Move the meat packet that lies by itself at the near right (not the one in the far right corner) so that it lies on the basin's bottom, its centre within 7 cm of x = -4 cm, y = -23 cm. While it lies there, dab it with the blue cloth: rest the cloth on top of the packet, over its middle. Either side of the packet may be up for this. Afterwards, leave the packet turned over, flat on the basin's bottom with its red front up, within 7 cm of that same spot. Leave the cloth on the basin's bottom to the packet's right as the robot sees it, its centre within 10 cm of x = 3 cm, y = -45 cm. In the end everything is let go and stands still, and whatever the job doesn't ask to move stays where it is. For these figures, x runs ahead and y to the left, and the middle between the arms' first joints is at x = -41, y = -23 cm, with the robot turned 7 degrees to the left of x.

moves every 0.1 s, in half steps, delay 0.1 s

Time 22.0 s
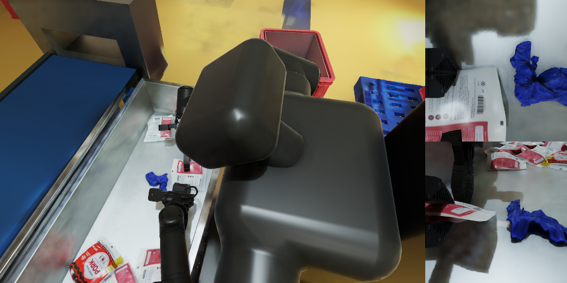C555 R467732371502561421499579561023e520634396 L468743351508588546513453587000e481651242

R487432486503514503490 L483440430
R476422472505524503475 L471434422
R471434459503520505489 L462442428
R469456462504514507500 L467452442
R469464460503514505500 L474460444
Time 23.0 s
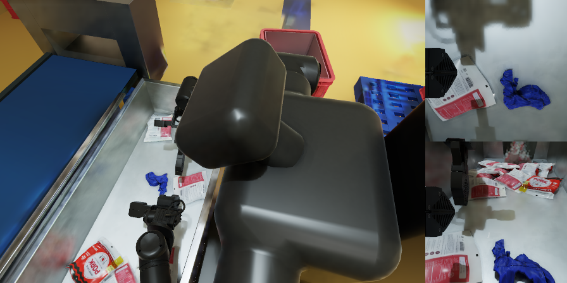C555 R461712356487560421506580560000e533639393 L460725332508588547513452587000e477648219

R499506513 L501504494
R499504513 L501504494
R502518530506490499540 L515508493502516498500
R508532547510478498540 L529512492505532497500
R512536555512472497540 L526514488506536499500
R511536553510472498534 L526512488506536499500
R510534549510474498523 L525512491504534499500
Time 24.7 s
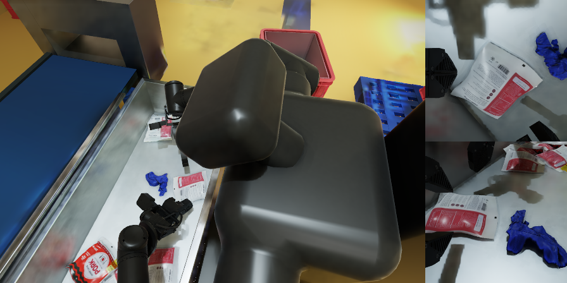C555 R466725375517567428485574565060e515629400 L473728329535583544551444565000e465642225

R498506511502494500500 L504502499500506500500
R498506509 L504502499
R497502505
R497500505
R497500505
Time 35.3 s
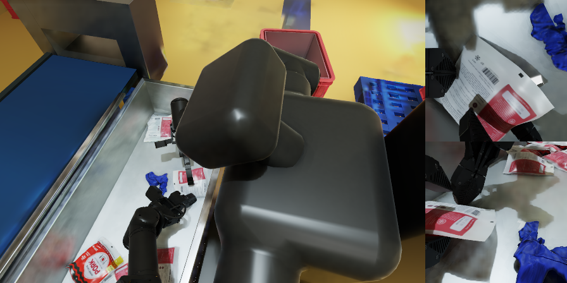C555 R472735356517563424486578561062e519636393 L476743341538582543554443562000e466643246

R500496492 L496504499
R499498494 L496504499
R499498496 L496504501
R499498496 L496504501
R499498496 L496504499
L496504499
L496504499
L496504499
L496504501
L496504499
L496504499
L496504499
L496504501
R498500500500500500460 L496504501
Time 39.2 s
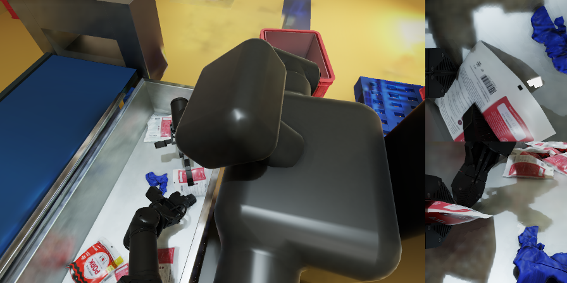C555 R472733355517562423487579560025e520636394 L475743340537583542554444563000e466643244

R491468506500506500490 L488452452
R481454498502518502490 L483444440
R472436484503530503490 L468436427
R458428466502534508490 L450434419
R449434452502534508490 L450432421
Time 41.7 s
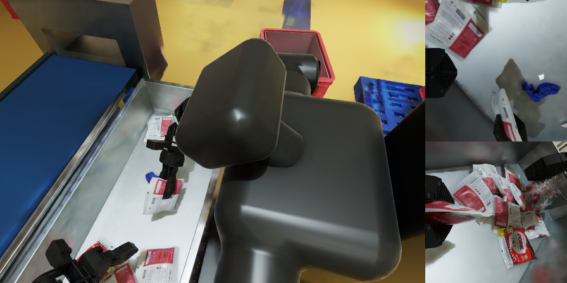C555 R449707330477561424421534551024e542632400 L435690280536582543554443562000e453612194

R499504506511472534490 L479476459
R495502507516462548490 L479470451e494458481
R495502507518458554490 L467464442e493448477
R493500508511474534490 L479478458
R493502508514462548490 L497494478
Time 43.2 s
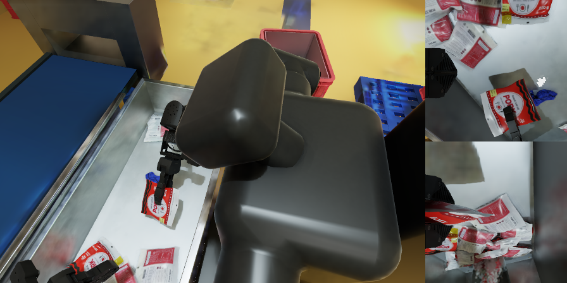C555 R445715325477563425463424447024e521635395 L428682268537583543554444562000e451600190

R469534472501494512490
R473532477502496510490
R475538481502496510490
R479534480500494508490
R483526485501496506490
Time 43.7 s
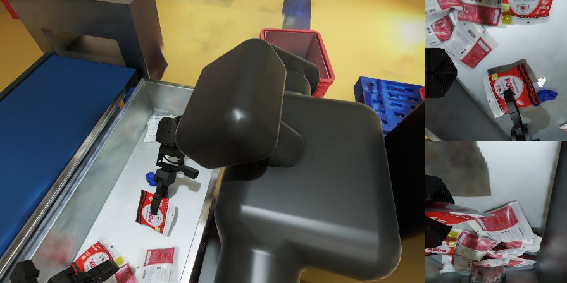C555 R440726319475562426473422444024e513638388 L428682268537583542554444563000e450598189

R485520495501498506490 Le496482499
R491516496 Le496480499
R494516499501498504490
R494512499
R494508499501500504490
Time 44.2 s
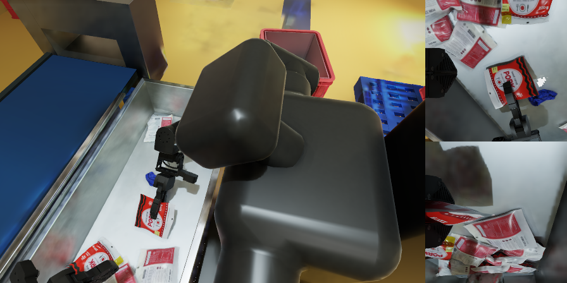C555 R438732317475562426477422442024e509639384 L428682268537583542554444562000e450596189

R494506499
R496506499499498504490
R498508498
R494506501
R494500501 Le498486498
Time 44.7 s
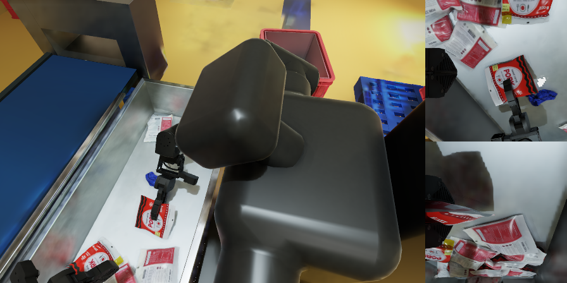C555 R438735317474562426479422442024e508639383 L428682268537583542554444563000e450595189

R494498501 Le498486498
R497498503
R497498503
R497498503
R497498503
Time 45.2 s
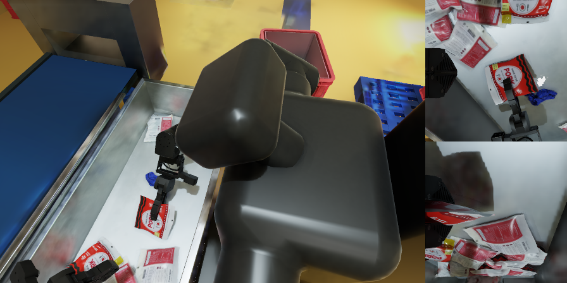C555 R437735317474562426479421442024e507639382 L428682268537583542554444562000e449594189

R496498501
hold
hold
hold
hold
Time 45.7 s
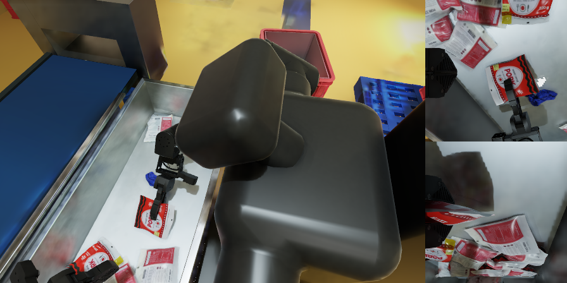C555 R437735317474562426479421442024e507639383 L428682268537583542554444563000e449594189

R501502504500500500540 L500500502502500500540
R504508507500500500540 L500500502502500500540
R509508525502500500540 L500502498500500500540
R515506540502500500540 L500502498498500500540
R521498559502500500540 L500502498500500500540
R529496567502500500533 L500500502500500500540
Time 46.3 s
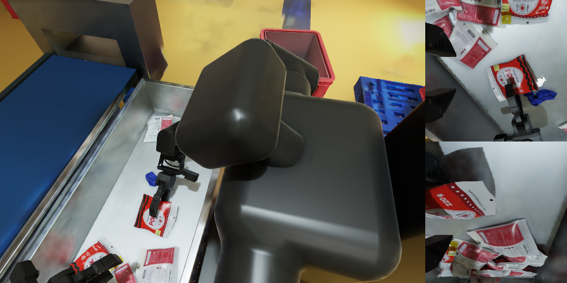C555 R438735323473561426480421442076e508638385 L428682268537583543554444562056e449593189

R523498552502500500520 L500500500500500500540
R518476537513498495509 L500500500500500500532
R513450532523494493500 L500500500500500500520e496486501
R507446531520496498500 L500500500500500500509e496484501
R502456536524494497500
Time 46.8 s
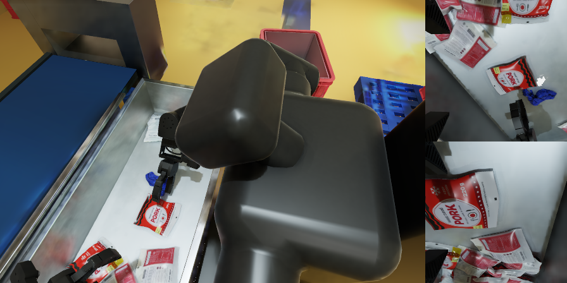C555 R441727334476570432479428434104e514633395 L428682268537583543554444562108e449593189

R503458544531492491500
R485458552534492495500
R477468554536494496500
R473486555536494494500
R467494556533492493500
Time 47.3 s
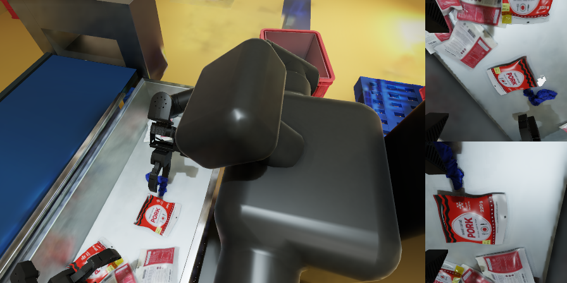C555 R440719346485588454480452415104e513629399 L428682268537583543554444562109e449592189

R464504553533492493500
R465508548532494495500
R480506531520496496500
R485510526520496496500
R488516529523494495500
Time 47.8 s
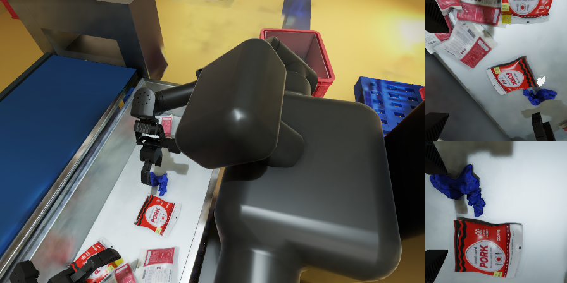C555 R433720357491597477482475405104e502626396 L428682268537583543554444562109e449591189

R486514521520494496500 Le496488501
R492510518514498497500 Le496488501
R497512513512498497500
R498516511514498497500
R498514509512498497500
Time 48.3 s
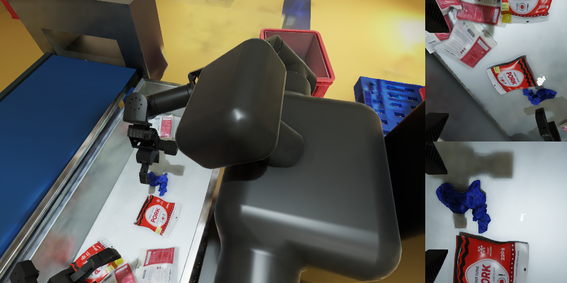C555 R430723361494599490485490402104e496625392 L428682268537582543554443562109e448590190

R497512507510498498500
R498512511510498498500
R500512508510498498500
R500512510510500498500
R499510506508500498500
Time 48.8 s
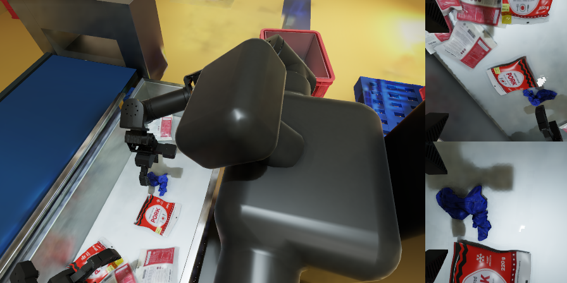C555 R429726362496600498487498401104e493626389 L428682268537583543554444562109e448590190

R499506504
R501502504
R501502506
R503502505
R503502505
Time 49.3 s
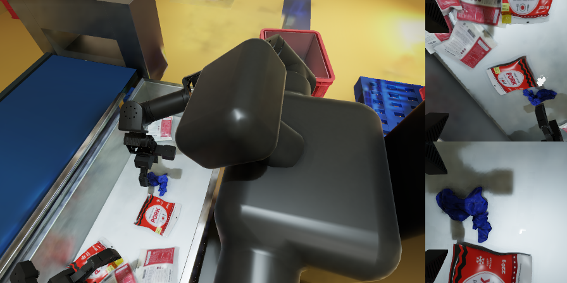C555 R429726363496600501487500401104e492626387 L428682268537583543554444562109e448590189

R503502505
R503502503
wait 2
R503532505500500498486
R504558509500500498486
R504558507500500500488
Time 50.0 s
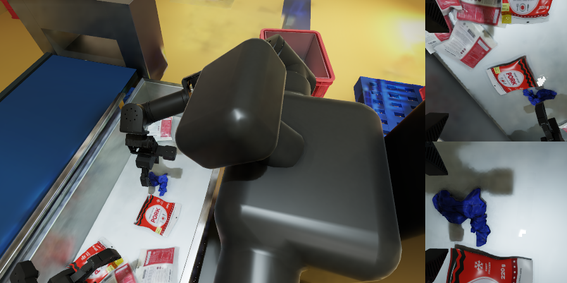C555 R430731364497600501487500401098e491626386 L428682268537583543554444562109e448590190

R498532502500500500494
R498526500
R493526497
R498528498
R496522499
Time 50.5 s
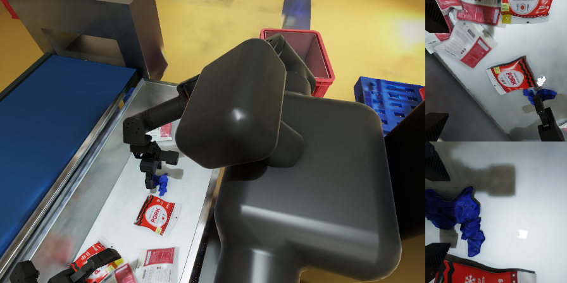C555 R430741365497600500487500401089e488627382 L428682268537583543554444562109e448590190

R496516499
R495512497
R495510497
R495510497
R494510499
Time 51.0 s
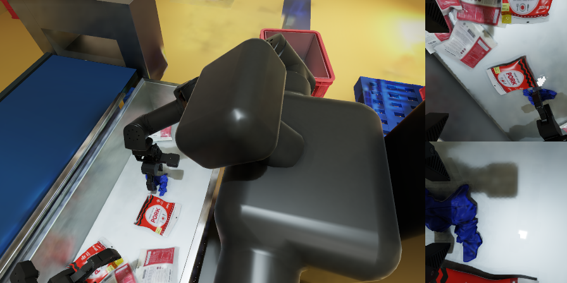C555 R431746365498600501487500401089e486627378 L428682268537583543554444562109e448590190

R496510499
R495504497
R495500497
R493498497
R493498497
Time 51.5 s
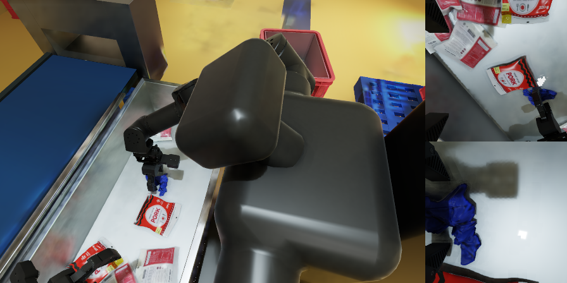C555 R431748365498600501487500401089e485627376 L428682268537583543554444562109e448590190

R495496497
R495496497
R498498498
hold
hold
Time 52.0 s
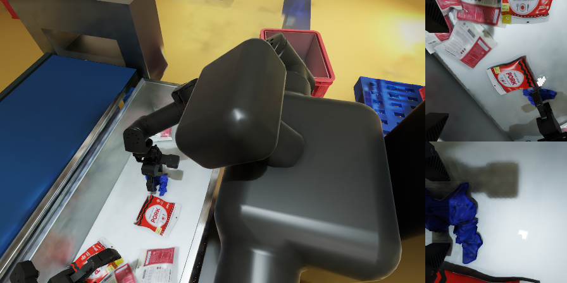C555 R430747365497600501487500401089e485627376 L428682268537583543554444562109e448590190

hold
R500500500500500500460
R500500500500500500460
R500500500500500500460
R500500500500500500460
R502502500500500500460
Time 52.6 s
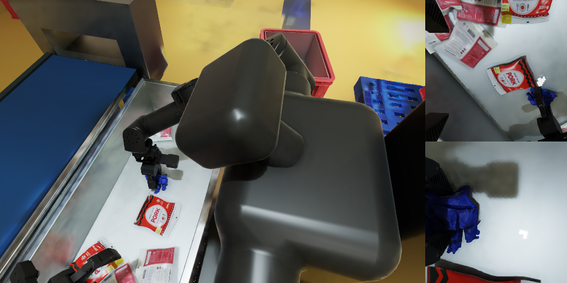C555 R430747365497600501487500401057e485627376 L428682268537583543554444562109e448590190

R502502500500500500460
R502502500500500500460
hold
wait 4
R504458489
R506412478
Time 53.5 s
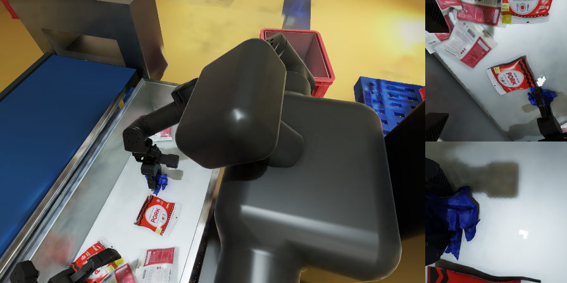C555 R430746365497600501487501401057e486627377 L428682268537583543554443562109e448590190

R508406449
R514424421
R522458411
R516482423
R517490425
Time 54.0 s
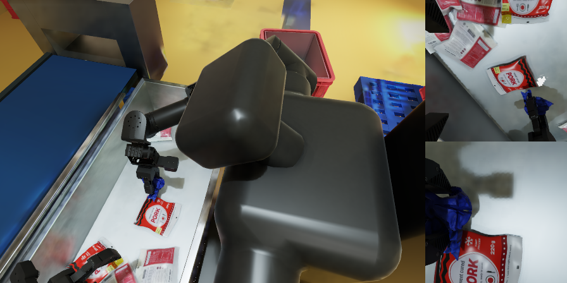C555 R433728351497600501487501401056e495631384 L428682268537583543554443562109e448590190

R511492448
R511502448
R512508440
R515508427
R512506450
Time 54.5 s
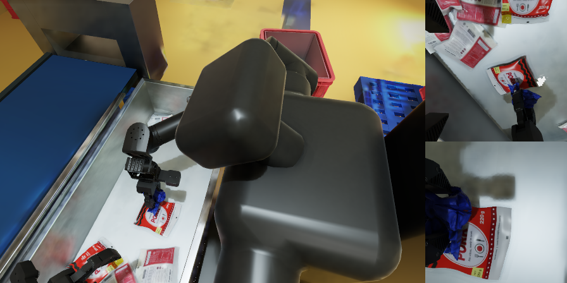C555 R436728336497600501486500401056e497635378 L428682268537583543554443562109e448590190

R507516468
R505524476
R508526478
R504522483500500500460
R503518487500500500460
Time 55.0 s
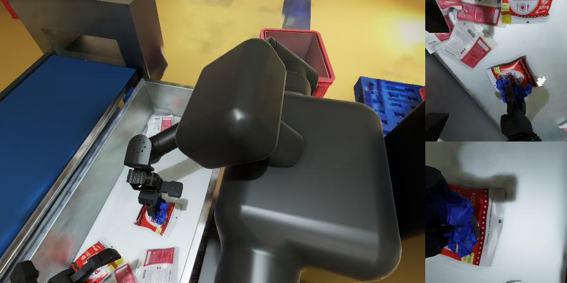C555 R438733328497600501487500401042e497638374 L428682268537583543554443562109e448590190

R503514487500498500460
R504510489500498500460
R502510489
R500510492
R502510491
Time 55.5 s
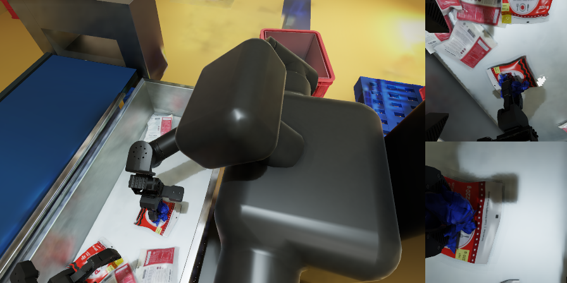C555 R439737326497600501487500401042e497638372 L428682268537583543554443562109e448590190

R500506492e490494502
R499502496e491492504
R497498505
R497498503
hold
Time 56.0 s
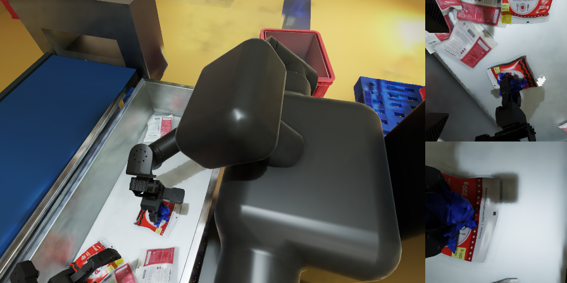C555 R439738325497600500487500401042e496638371 L428682268537583543554443562109e448590190

hold
R496498501
hold
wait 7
R500500500500500500514
R500500500500500500514
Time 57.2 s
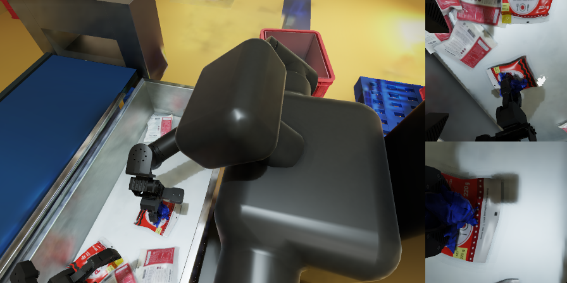C555 R439738325497600501487500401042e496637371 L428682268537583543554443562109e448590190

R500500500500500500512
R500500500500500500505
hold
hold
hold
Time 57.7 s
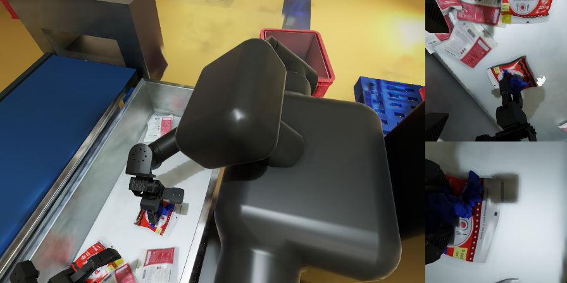C555 R439738325497600501487500401054e496637371 L428682268537583543554443562109e448590190

hold
hold
hold
hold
hold
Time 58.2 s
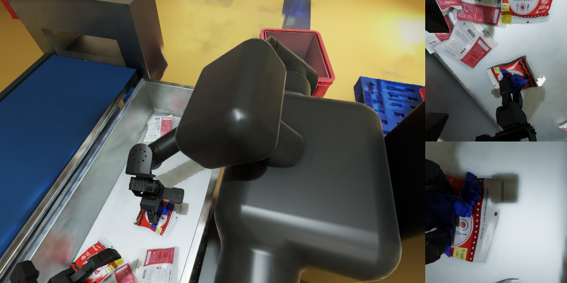C555 R439738325497600501487500401054e496637371 L428682268537582543554443562109e448590190

hold
hold
R500500500500500500460
R500500500500500500460
R500500500500500500460
